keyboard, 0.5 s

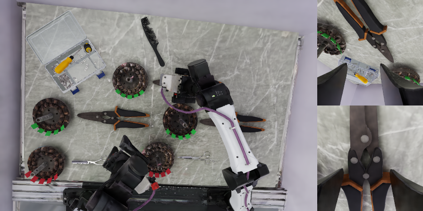R 170 775 -2, -34 93 11, 10 -8 99, 73. L -73 633 -201, 13 97 22, -62 25 -74, 52. Camera 804, 8 99 -11, 100 -8 0

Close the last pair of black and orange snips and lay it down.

R> d10 r49 s13 i2 e2 l1 L> x1
